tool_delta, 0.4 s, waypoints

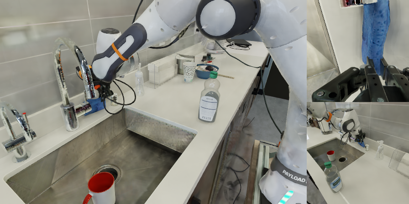R -249 412 804, -26 93 25, -65 -36 67, 15. Camera 477, 0 48 88, 100 0 0

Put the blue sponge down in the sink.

R472475463507499496485
